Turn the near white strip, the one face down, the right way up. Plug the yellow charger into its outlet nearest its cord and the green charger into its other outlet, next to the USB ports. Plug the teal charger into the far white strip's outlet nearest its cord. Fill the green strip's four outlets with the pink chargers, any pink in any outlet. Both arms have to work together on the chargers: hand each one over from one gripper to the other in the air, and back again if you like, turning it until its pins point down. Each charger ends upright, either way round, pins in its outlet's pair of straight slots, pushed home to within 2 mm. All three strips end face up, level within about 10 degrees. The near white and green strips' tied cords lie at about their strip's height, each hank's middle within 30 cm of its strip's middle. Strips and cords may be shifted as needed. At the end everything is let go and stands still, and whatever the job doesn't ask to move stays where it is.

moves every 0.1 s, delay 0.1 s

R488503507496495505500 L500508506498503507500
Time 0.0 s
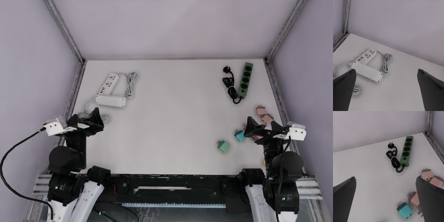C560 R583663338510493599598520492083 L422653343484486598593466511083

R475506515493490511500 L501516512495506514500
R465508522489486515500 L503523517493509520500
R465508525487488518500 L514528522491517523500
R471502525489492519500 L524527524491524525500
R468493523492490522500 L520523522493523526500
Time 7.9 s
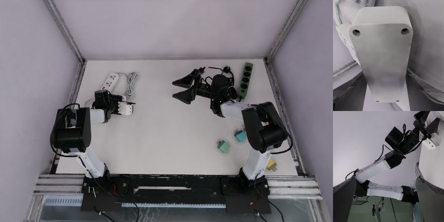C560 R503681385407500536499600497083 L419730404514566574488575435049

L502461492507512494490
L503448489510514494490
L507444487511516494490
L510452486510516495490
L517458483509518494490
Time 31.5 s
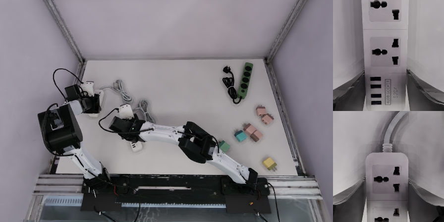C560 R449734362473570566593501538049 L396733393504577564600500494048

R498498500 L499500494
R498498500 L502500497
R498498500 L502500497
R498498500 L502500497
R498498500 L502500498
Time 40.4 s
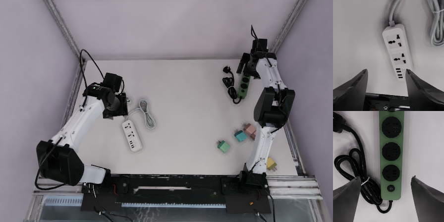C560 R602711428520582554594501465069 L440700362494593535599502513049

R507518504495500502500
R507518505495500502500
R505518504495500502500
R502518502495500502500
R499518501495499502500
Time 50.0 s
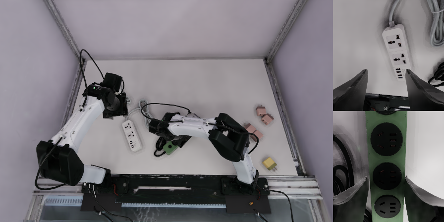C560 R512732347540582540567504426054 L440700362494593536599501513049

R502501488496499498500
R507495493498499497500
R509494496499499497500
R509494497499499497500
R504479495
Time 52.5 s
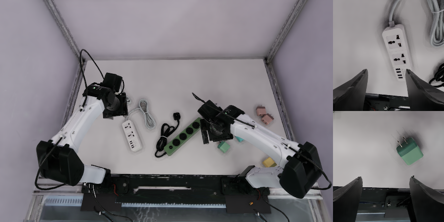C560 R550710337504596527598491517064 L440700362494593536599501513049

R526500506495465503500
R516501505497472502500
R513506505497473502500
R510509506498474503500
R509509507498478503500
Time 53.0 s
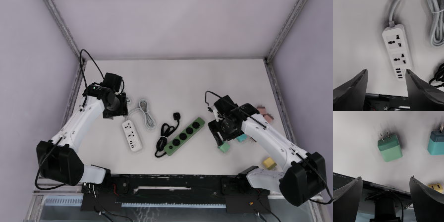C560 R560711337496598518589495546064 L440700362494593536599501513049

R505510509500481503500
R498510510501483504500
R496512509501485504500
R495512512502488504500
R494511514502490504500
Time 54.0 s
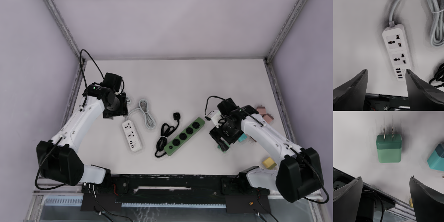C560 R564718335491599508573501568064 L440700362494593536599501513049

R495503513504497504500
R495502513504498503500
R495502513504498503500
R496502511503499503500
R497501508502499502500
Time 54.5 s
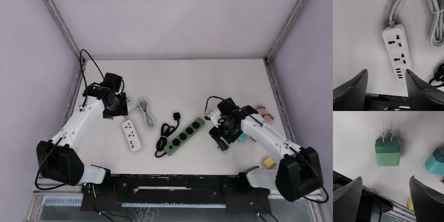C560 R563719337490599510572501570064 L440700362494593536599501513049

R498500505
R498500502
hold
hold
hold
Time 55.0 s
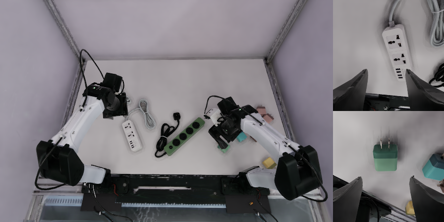C560 R562719339488599511571501570064 L440700362494593536599501513049

hold
R498511502502500501505
R497521503503500501505
R496524503
R497524503
R496520505
R496519504
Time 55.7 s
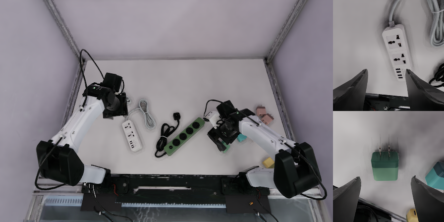C560 R562726339488599512571500570069 L440700362494593536599501513049

R497514502
R497511501
R498509499501500500500
R499511497
R500512495498500499500
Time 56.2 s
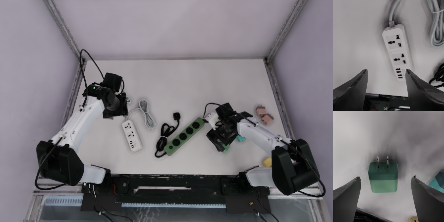C560 R562730340487598513571500570069 L440700362494593536599501513049

R500512495
R500511495
R499508496
R499505497
R498503498
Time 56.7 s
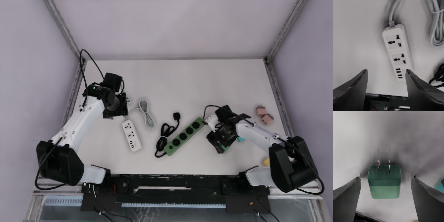C560 R562734339488599512571500570069 L440700362494593536599501513049

R499502498
R499502497
R499502497
R499502497
R500502497
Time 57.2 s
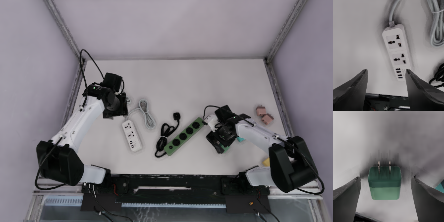C560 R562734339488598512571500571069 L440700362494593536599501513049

hold
hold
hold
hold
R500500501500500500460 L514496500502498493500
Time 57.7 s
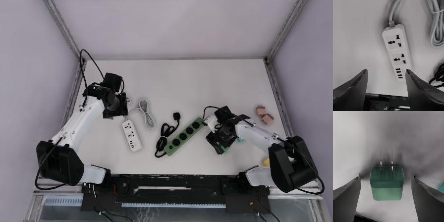C560 R562734338488599512571501570069 L440700362494593536599501513049

R500500501500500500460 L529492500503496486500
R500500501500500500460 L542488500505495480504
R500499500500500500460 L550485501507494476500
R500499500500500500460 L554483501507494474506
R500499501500500500460 L554484502507493473500
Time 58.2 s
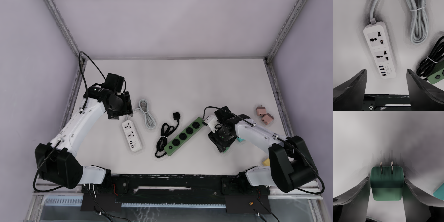C560 R562734338488599512571501570041 L449698362507592539598486517052

L555483503507493473505
L555483504507493473500
R500487500497507500490 L556481504507493472500
R500475500494514501490 L556479506508492472500
R500464501491521502490 L556478506508492471505
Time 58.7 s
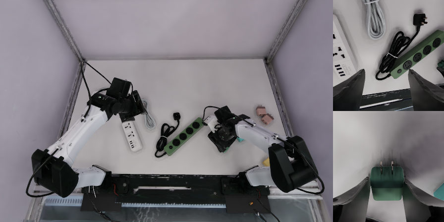C560 R562734338488599511572501569041 L467694361528584546588458522057

R499457502490525503490 L556477507509492471505
R498459499488527503490 L556475508509493470506
R496462494486527503490 L555473508509492470500
R491466494485527503490 L542475509508494477500
R487469495485528503490 L527478509506496484500
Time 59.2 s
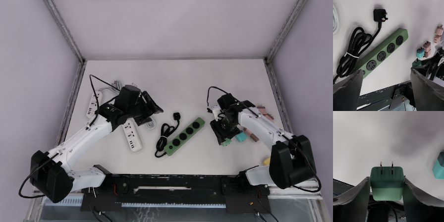C560 R560720341487599506588508547041 L484691360547571553571434525064

R481472499485528503490 L514480510505497490500
R477475501486529503490 L508485508504498493500
R472478504486529503490 L506488506504498495500
R468480506487529504490 L506489505504499496500
R464481507487529504490 L505491504503499497500
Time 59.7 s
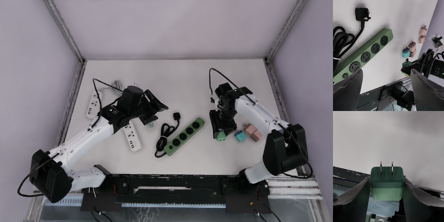C560 R553713344485599496598515514041 L489688361551565556564427525064

R462482508487529504490 L503494502502500498500
R462482509487529504490 L501496501
R461482510487529504490 L501497500
R461481509487529504490
R461481509487529504490
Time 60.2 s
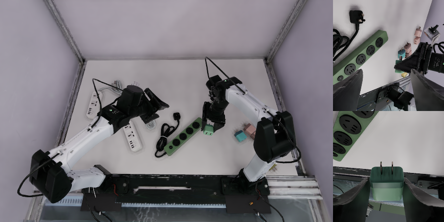C560 R540709349479597489596518481041 L490686362552562558562425524064

R461480509486529504490
R462481510486529504490
R462481510486529503490
R462481510486528503490
R461480510486528504490
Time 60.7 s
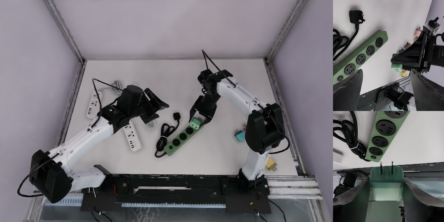C560 R526705355472595485584517449041 L490686362552562558562425524064

R461480510486528504490
R462480510486529504490
R462480511485529504490
R472483507489522503490
R474484507489520503490
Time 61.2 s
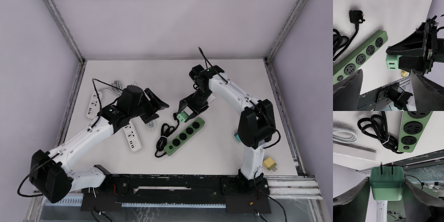C560 R513701360464592484563511423041 L490686362553562558562425524064

R476485506490518503490
R475484508491518504490
R481487505493513503490
R483487504494511503490
R484487505495510504490
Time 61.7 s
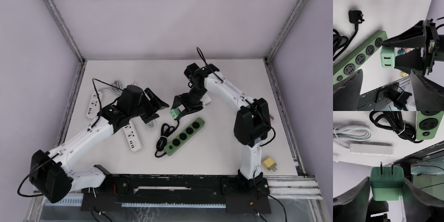C560 R506699363460590483547504412041 L490686362553562558562425524064

R484487505496509504490
R485488504496508504490
R485488505497508504490
R485488505497508504490
R486488505497507504490
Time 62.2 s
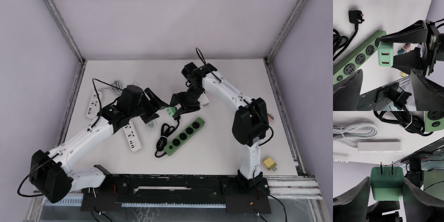C560 R502698364458589483538500407041 L490686362553562558562425524064

R488488505498505504490
R490489503498503504490
R493490502499502503490
R494490501499501503490
R494490500500501503490
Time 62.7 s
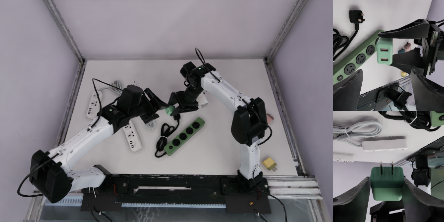C560 R500697365457589484533498405041 L490686362553562558562425524064

R494490500500500503490
R495492499500500503490
R497493499
R499497499
hold
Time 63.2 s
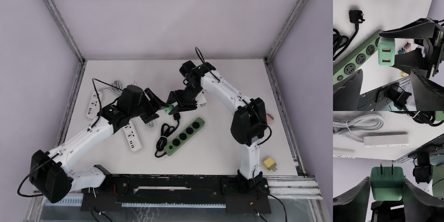C560 R499695366454587484532500405041 L490686362553562558562425524064

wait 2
L502502509502500499500
L504503518504501497500
L509508520504500497500
L513514519503500498500
L512515515
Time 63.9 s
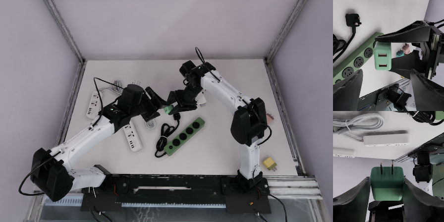C560 R498695366454587484532499405041 L491686365554560559561424521064

L511516510500499499494
L510516508500499499494
L510517506499499500495
L508518506
L506520505498498501490
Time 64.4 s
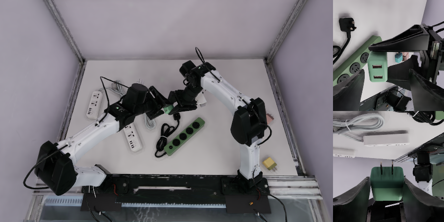C560 R498695366454587484532499405041 L495688367555559559561423519059

L505519505498498500490
L505519504497498500492
L504520504497498500500
L503519503497498500500
L502517503497498500500
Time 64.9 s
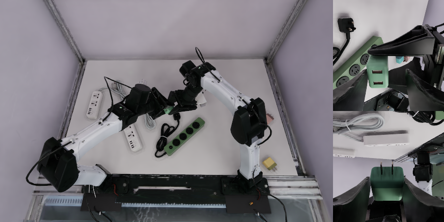C560 R498695366454587484532499405041 L497690368555559559561423519049

L500516502497498500500
L500516502497498501500
L500516502497498501500
L500516502497498501500
L500515501497498501500
L499510500
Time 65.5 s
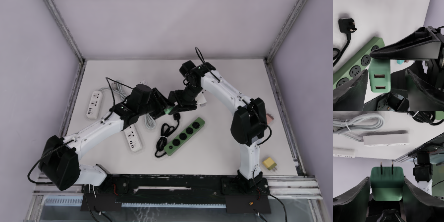C560 R498695366454587484532499405041 L497692368555560558562424520049

L500503501
L500498501
L500498501
hold
hold
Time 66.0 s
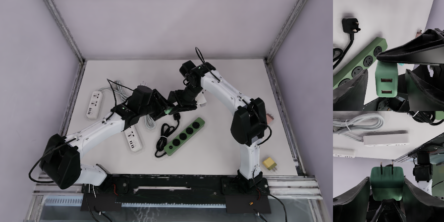C560 R498695366454587484532499405041 L497694368554561558562424522049

L500499500501500500460
L500499500501500500460
L500499500500500500463
L499500499500500500475
L499500499500500500475
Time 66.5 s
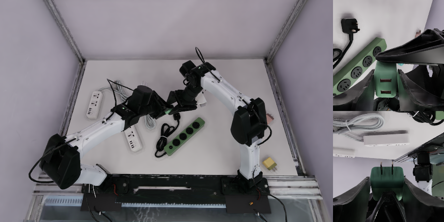C560 R498695366454587484532500405041 L498694369554561559561424522026

L499500499500500500475
R500500500500500500526
R500500500500500500526
R501500500500500500525
hold
L500497500
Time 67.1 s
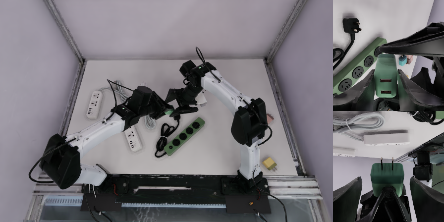C560 R498695366454587484532500405065 L497695368553561558562425523026

R500503500 L500497500
R500502500 L500497500
R511494504 L500498500
R521485508 L500497500
R534481506498505497500 L490499497499500503490
R543477505498509495500 L479502494498500506490
R541481499498510494500 L474503491497500508490
R542489488498511492500 L469505490497499509490
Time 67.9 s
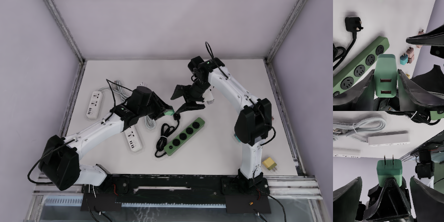C560 R507690368454588486526498404066 L495694367553562558563426523026

R543501481496512490500 L467510490495499511490
R545511476494513489500 L466513488494499512490
R545513479495514489500 L464516488494499513490
R545514482496515489500 L463515487494499513490
R545514483497515490500 L463514487494500513490
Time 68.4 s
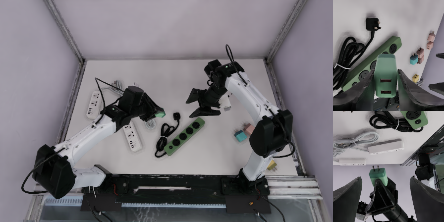C560 R523688360460591489512493401066 L485694365546568557569432525026

R544514484497515490500 L463515487493500513490
R544514484497515490500 L463516486493500513490
R543514484497515489500 L464515486493499513490
R543515483497515489500 L465514485493500513490
R544516481496514489500 L464514485493499513490
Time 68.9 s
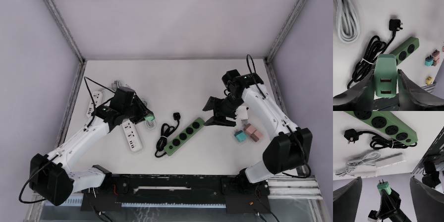C560 R539691352467594494493491401066 L474696361537575555576442529026

R545516481495514489500 L464515486493499513490
R546516479494514489500 L464515486493499514490
R546516477493514489500 L465516485493500514490
R545516475493514489500 L465517485492500514490
R545516474492513489500 L469521486492499514490
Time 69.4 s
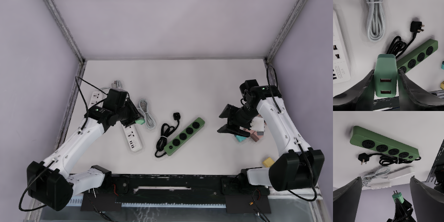C560 R555695345475597499474492404066 L463699358526581552582453532026

R545516474492513489500 L472525487492499514490
R545516473491512490500 L476528487492499513490
R545516472491511490500 L479530489492499513490
R545516471491510490500 L481532491492498513490
R544516470491509490500 L483533493492498513490
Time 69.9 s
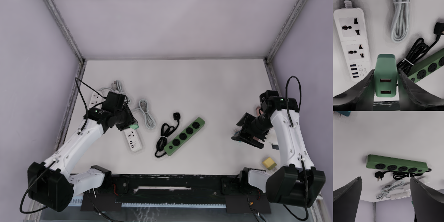C560 R571698338483599500453492412066 L456705355515586548587465534026

R544515469491508490500 L488527495493499511490
R543515469491508491500 L491519497495499508490
R542514469491507491500 L495510500498500505490
R542515469490507492500 L497507500498500504490
R542514469490507492500 L497507499498500503490
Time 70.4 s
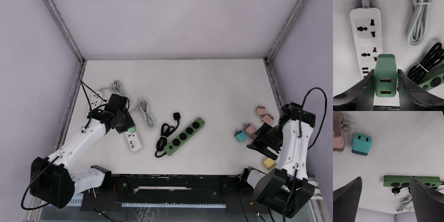C560 R587702329493600499436495423066 L452711354507589545589474538026

R543515470491507492500 L497507498497500503490
R543516472491507491500 L498507498497500502490
R542517474492507491500 L498506498
R539517476492506492500 L499504498
R530515481493504494500 L499501498
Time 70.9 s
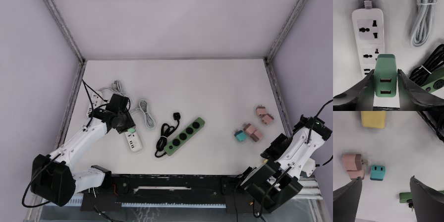C560 R602706320501600494423497436066 L452712354506590543589476538026

R522518486493503495500
R515521490493502496500
R511523492493503496500
R511521493494504496500
R511518494494504496500
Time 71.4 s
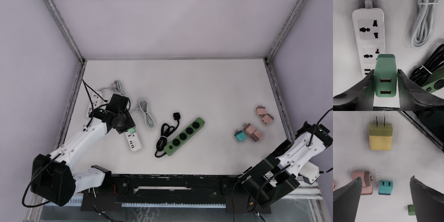C560 R607712317506599491420500440066 L452713354505590543589476538026

R511515494495505496500
R510513494495505497500
R509513493495505497500
R508513493495505497500
R508512493495504498500
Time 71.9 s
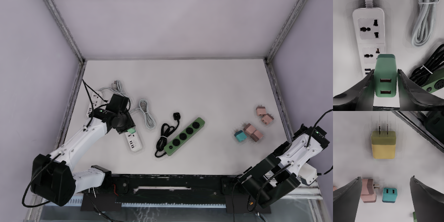C560 R609716316509599490418502443066 L452713354505590543589477538026

R507509493495503498500
R507506494495502498500
R505505493495502499500
R504505493495502500500
R503505493495502500500
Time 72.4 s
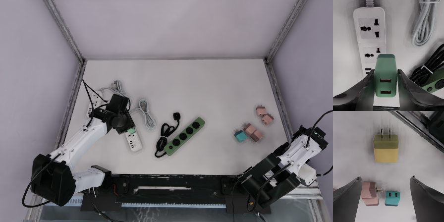C560 R610717316510599490417503445066 L452713354505590543589477538026

R503505493495502500500
R503505494495501500500
R502504495496501500500
R501502497
hold
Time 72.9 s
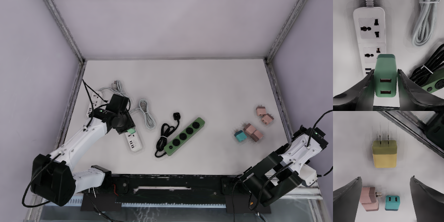C560 R611719315510599486416501446066 L452713354505590543589477538026

hold
hold
hold
R504512502501499500500 L498503500501499500490
R508521503502498499500 L496506500501498499490
R510524504502498498500 L495507500
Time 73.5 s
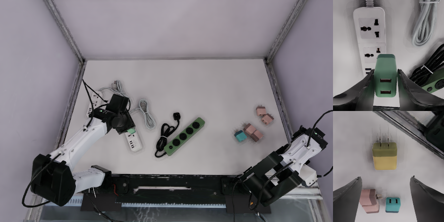C560 R611720314510598485415501447066 L452713353505590542590477538026

R510522505502497498500 L495506501503498499490
R510518507503497497500 L496504504504498498490
R508517505502497497500 L497503505505498498490
R506512504502498498500 L498501505504498498490
R504509503502498499500 L499501505504498498490
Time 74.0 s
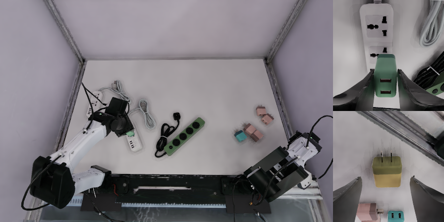C560 R612729314510598485415501447066 L450716352504591542589478540026

R503508502 L499500505504498498490
R500509501 L499501505504498498490
R498509501500497501500 L499501505504498498490
R498509501500497501500 L499501505504498498490
R499509501500497501500 L498500505504498498490
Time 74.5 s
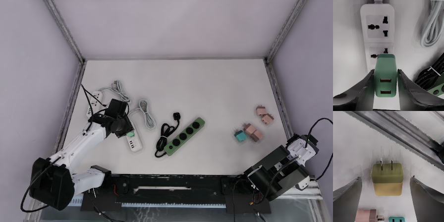C560 R613732314511598485415502447066 L450717351505590543589477539026

R499506501 L499499505503498498490
R500503501 L499499506503498498490
R501500502 L500499506503499499490
L500499505503499499490
L500499504
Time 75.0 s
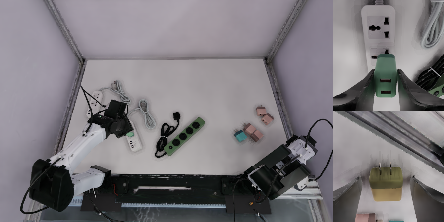C560 R612734314510598485415501447066 L449717352505589544588475540026

L499499503
L500499502
hold
hold
hold
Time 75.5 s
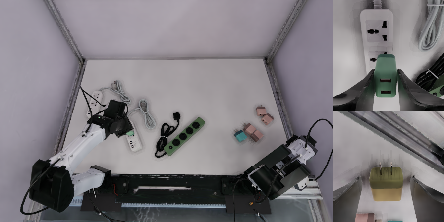C560 R612734314511598485416501446066 L449717353505589546588474540026

hold
R500500501500500501460
R500500501500501501460 L502500498
R500500501500501500460 L502502498499501500490
R500499501501501500460 L501505498498501501490
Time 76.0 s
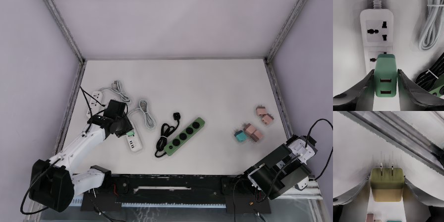C560 R612734314510598485416500445041 L449717353505588546588474540026

R500499501501501500460 L500507498497500501490
R500499501501501500460 L501508498496500501490
L501510498495500502490
L501512498494500502490
L500509498495500502490
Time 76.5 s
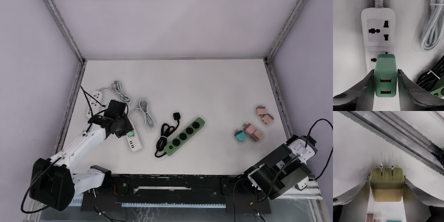C560 R612734314510598485416500445041 L449718352505589544588475540026

L501506499497500501490
L500504498
L500504498
L500504498
L501504498
